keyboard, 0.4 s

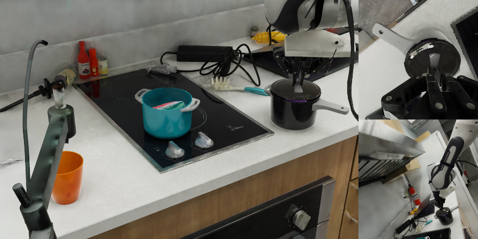R 269 494 1079, 0 96 29, -100 -1 4, 12. Camera 599, 0 48 88, 100 0 0

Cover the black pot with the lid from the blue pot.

> f1 k1 z28
